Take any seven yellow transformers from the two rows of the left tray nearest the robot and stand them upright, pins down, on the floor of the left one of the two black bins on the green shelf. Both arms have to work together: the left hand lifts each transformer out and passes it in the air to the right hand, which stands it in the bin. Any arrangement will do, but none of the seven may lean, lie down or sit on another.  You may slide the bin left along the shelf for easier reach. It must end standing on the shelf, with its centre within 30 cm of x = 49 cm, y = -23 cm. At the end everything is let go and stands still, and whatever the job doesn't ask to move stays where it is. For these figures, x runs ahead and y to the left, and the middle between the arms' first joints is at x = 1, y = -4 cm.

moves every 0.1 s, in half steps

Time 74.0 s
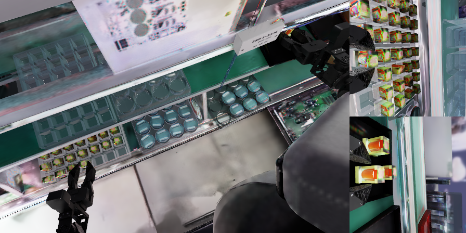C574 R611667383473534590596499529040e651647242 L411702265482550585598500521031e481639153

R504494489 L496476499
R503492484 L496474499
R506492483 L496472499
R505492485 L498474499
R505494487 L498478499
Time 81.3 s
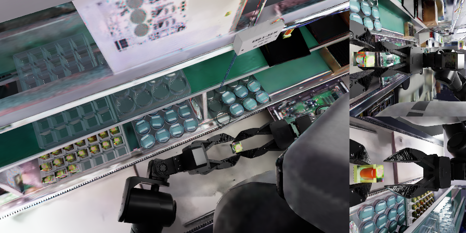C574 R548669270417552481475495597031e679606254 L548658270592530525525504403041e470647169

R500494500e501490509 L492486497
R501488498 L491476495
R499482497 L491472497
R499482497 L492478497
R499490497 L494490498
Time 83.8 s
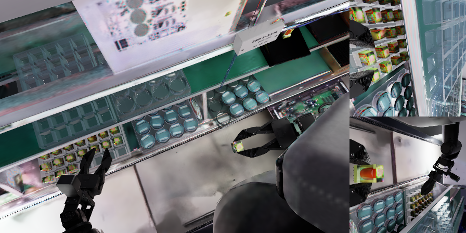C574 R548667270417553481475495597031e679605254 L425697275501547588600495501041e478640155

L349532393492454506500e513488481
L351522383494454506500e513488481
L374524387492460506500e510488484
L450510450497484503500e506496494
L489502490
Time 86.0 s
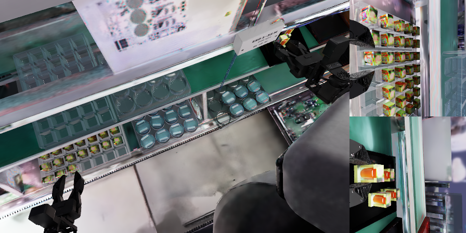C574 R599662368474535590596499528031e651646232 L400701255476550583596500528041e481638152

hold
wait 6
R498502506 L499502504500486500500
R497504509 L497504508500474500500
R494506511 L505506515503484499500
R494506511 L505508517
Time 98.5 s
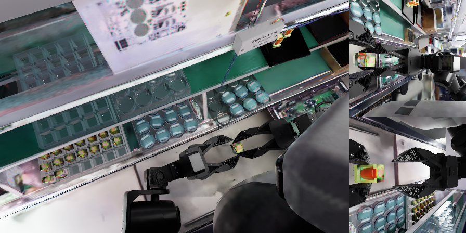C574 R548668270419555478471495596031e679605258 L544655269590530533533503406041e481648163

L414564556489470502500e498496495
L362592576485454505500e496494494
L310610581483440507500e497492490
L259620569481430506500e495492490
L212620546483420507500e495490490
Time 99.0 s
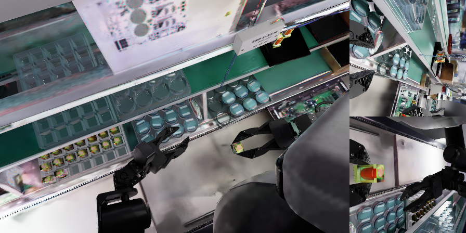C574 R548668270419555478471495596031e679605258 L500679287564539566573494432041e480646162

L174614509482414508500e494488487
L298568490490448505500e496494492
L291554462492446506500e499492491
L226556428494426506500e498490487
L294546433492446506500e497492490
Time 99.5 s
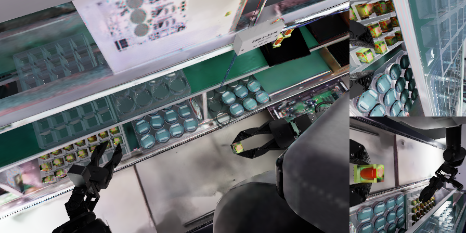C574 R548668270419555478471495596031e679605258 L437696280516548586599495484041e479644159

L316532415494450504500e499492491
L284524385496438505500e499492491
L266526351494432506500e500490487
L333514373498448506500e501492490
L404508417499468504500e502496494
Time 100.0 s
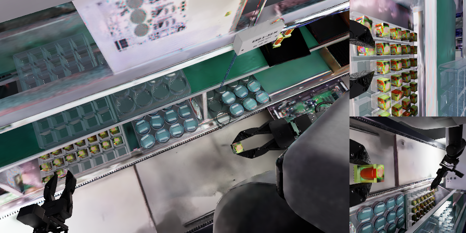C574 R548668270419555478471495596031e679605258 L392700254474550583595500530041e479642157

L465506462497488501500e501498496
L491502490
L499504496
L499504496
L499504497
L499502497
hold
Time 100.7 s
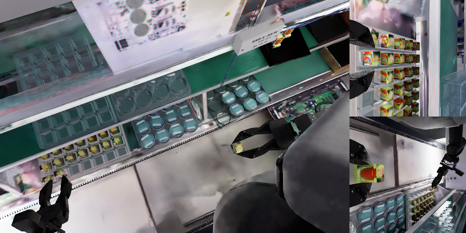C574 R548668270419555478471495596031e678606257 L389700251472550582595500533041e479642157

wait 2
R498500529503510503490e500506489
R497494611508536507490e499524466
R514484717514572514490e492548440
R558466801520600522490e482568419
R628454832518616526490e466582409
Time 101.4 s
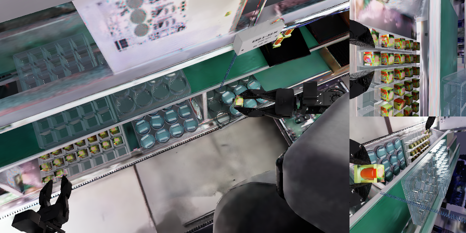C574 R555663317416544532528485595031e676615245 L389701251472550582595500533041e479642157

R598470701509572516490e475554446
R638472679507574517490e465556449
R714474704505602527490e447572434
R667488638504572518490e461550454
R653500584500558517490e460544464
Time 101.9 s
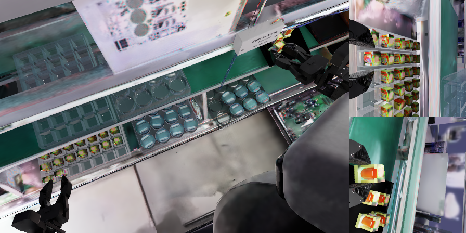C574 R594658360451530582584491554031e667629231 L389701251472550582595500533041e479642157

R671506574497564520490e453548464
R651516554497554516490e461538471
R559504519499522508490e482516490
R511500504
hold
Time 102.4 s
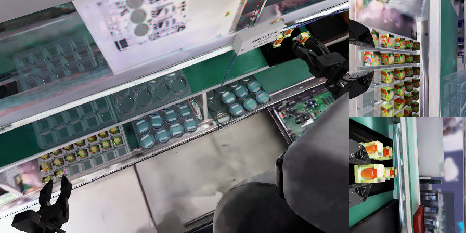C574 R616660368473528592596500528031e661635227 L389701251472550582595500533041e479642157

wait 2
R499506508496500499490 L499504504500490500500
R497514514492500497490 L498506506500478500500
R496516518492500497490 L502508511503486499500
R496518518492500497490 L505510517
R493518519 L497514514
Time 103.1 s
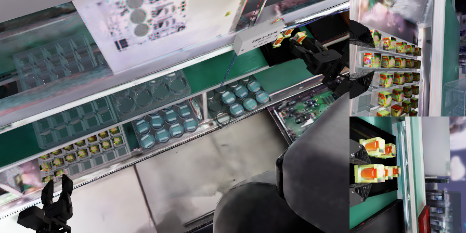C574 R615663372474534590596500528031e662636232 L388703252464550579591500542041e482644158

R493514521 L497516516
R495516515 L495512520
R497516509 L496512522
R497516503 L496510522500500500493
R497512501 L497510520500500500493
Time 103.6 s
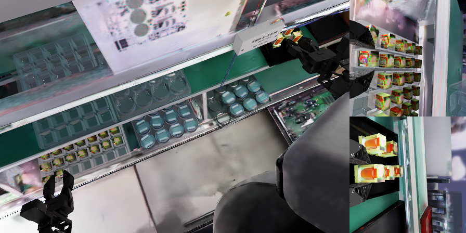C574 R614667374474534590596500528031e661637235 L387706256464550579591500541039e480646161

R499506502500500500514 L498506512500500500478
R500504500500500500511 L501504504500500500481
R498502499500498500509 L499500502500500500487
R498504499 L499500502500500500488
R501504498 L499500502500500500488
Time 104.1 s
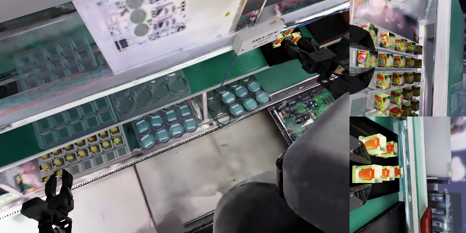C574 R614667374473534590596500528040e661637235 L387706257464550579591500541031e479646162

R501504498 L501500503502500501488
hold
R501502496 L502490501
R503500492 L500476500
R503496492 L499466502
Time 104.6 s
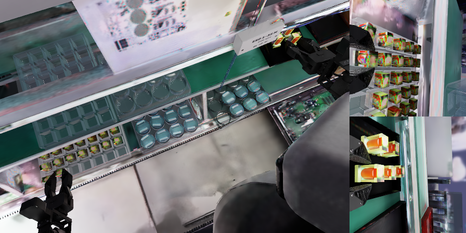C574 R615667374473534590596500528040e661637234 L387704257465550579591499541031e479646162

R502494494 L498472499
R501494490 L498472499
R503494486 L498470499
R503492484 L496466501
R503494484 L497470501
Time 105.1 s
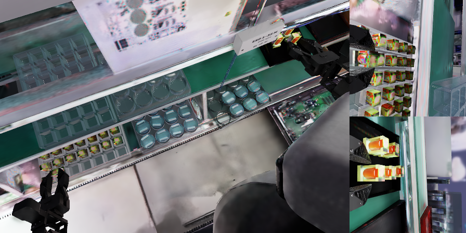C574 R615666371473534590596499528040e662636231 L387698257465550579591499541031e479644160

R503494486 L498472499
R502494488 L498474499
R501492490 L496476499
R501494490 L498478499
R501496492 L498484499
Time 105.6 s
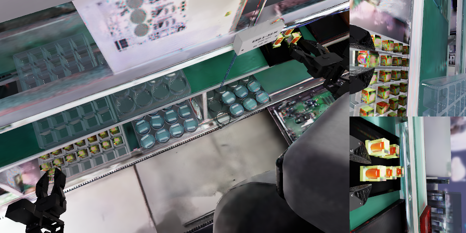C574 R616665369474534590596499528040e662634229 L387693257465550579591499541031e479643158

R502490488 L498480499
R504482482 L498474499
R505476480 L498470499
R505476480 L498470499
R505482485 L498476499
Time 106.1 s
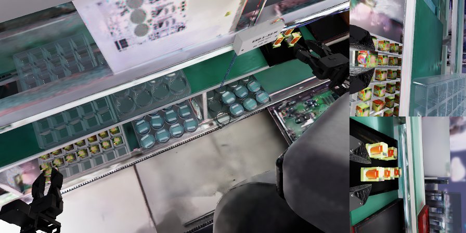C574 R617660365473534590596499529040e663632225 L387688257465550579591499541031e479642157

R503492492 L498486499
L498494499
hold
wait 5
L515500512500506500490e500500500
L556506545500520500490e501502503
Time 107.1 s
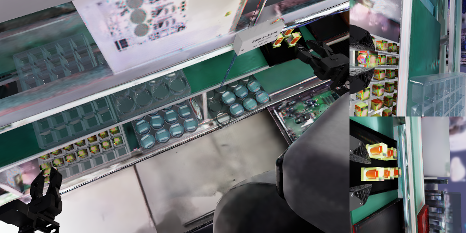C574 R617659364473534590596500529040e663632224 L389686259466550580592500539031e479642157

L622512588503538497490e504506506
L689514618506556494490e507510509
L747510628507572492490e509512510
L797502619510582491490e512514513
L834482593514590490490e514514514
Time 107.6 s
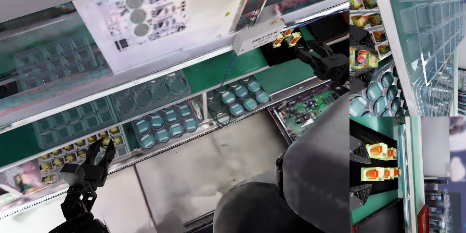C574 R617659364473534590596500529040e663632224 L445687286519545587598495481031e480644159

L709484545509554493490e510510508
L714472519511556493490e512510508
L778456495515578493490e514512509
L711460492512556489490e510508508
L689454470513552492490e513508507
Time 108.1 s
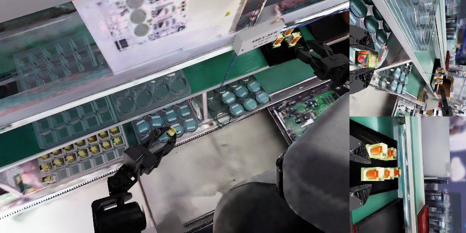C574 R617659364473534590596500529040e663632224 L501679288564535569574495433031e483646161

L725440440517568493490e514508507
L744420417520574490490e516510508
L687428416518560492490e515508505
L632442426513546492490e511506504
L576464455508528494490e508504503
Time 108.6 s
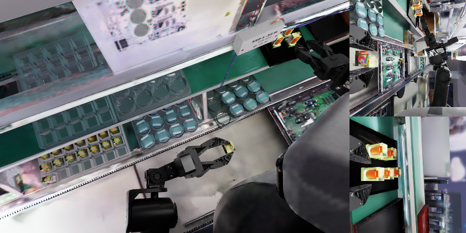C574 R617659364473534590596500529040e663632224 L545664270592523532533504406031e486648162

L532484482505510498490e504502501
L508496496
hold
hold
hold
R485496495501494498500e506496502
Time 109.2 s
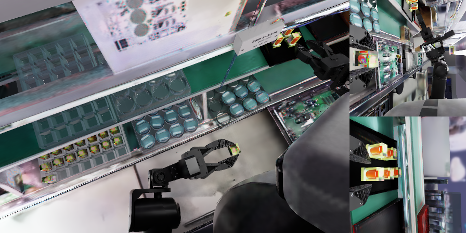C574 R617659364473534590596500529040e663632224 L548663269593522531530505405031e486648162

R439490480501476492500e518482510
R376486454503450484500e536462525
R325492414504426478500e548444538
R298510362499410474500e553432549
R296524309493400472500e551426560
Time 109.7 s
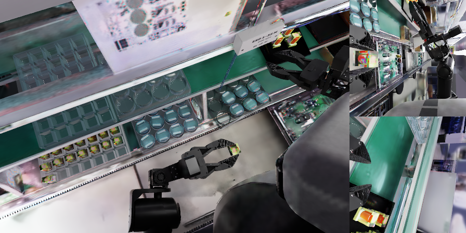C574 R579658342434541562563485577040e673620233 L548663268593522531530505405031e487648162

R319536264489394473500e544426569
R360540236485394476500e533428573
R410536234484402479500e523436572
R454526259483416483500e515448565
R485516310485436488500e507462551
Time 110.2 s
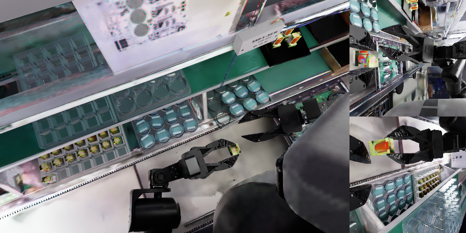C574 R553666285419558494487491599040e680605249 L548663268593522531530505405031e487648162

R499506385492462493500e504478531
R502504452497484497500e502490513
R500502487
hold
hold
